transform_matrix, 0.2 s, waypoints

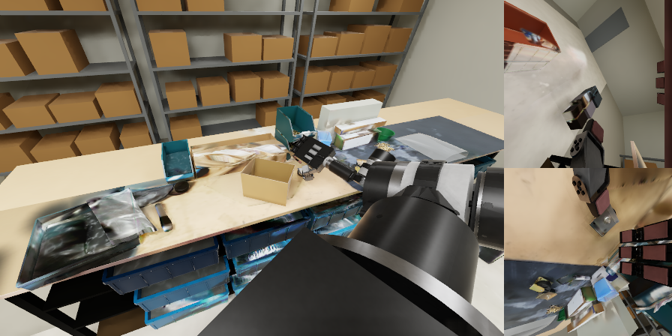R 459 -769 59, 59 25 -77, 53 -84 13, 71, tips -29 90 162, -14 163 188, -19 187 165, -18 207 137. L 405 480 60, 94 -1 -34, -12 -94 -32, 122, tips -34 -91 164, 70 -223 214, 65 -250 189, 62 -267 155. Base. Head -44 38. Camera 89 -40 655, 56 -55 -61, -70 -72 1
right matrix: 0.612 0.532 0.586 0.459 0.487 -0.837 0.251 -0.769 0.623 0.132 -0.771 0.059; gripper: 0.071; thumb: -0.029 0.090 0.162; index: -0.014 0.163 0.188; middle: -0.019 0.187 0.165; ring: -0.018 0.207 0.137
left matrix: 0.319 -0.125 0.939 0.405 -0.341 -0.940 -0.009 0.480 0.884 -0.318 -0.342 0.060; gripper: 0.122; thumb: -0.034 -0.091 0.164; index: 0.070 -0.223 0.214; middle: 0.065 -0.250 0.189; ring: 0.062 -0.267 0.155
base: 0.000 0.000 0.000
head: -0.766 0.663

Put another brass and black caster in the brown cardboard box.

right matrix: 0.606 0.556 0.570 0.463 0.526 -0.817 0.237 -0.773 0.597 0.156 -0.787 0.053; gripper: 0.070; index: -0.014 0.164 0.188; middle: -0.019 0.188 0.165; ring: -0.017 0.207 0.137
left matrix: 0.319 -0.124 0.940 0.405 -0.342 -0.940 -0.008 0.480 0.884 -0.318 -0.342 0.060
base: 0.000 0.000 0.001
head: -0.763 0.663
